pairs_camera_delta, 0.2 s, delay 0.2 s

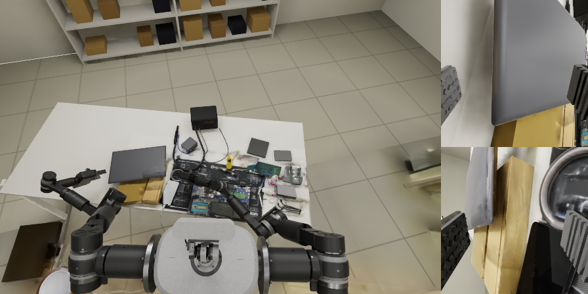R -251 180 1477, -80 -11 59, 50 42 76, 60. L -720 165 1444, 55 -15 82, 70 -46 -55, 72. Camera 1428, 0 -54 -84

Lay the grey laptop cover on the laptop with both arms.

R: position x=+0 y=+0 z=+0 rotation rx=+0.2 ry=+0.0 rz=-0.1 grip=+1 | L: position x=+5 y=+9 z=+17 rotation rx=+0.8 ry=+4.9 rz=-3.2 grip=-11
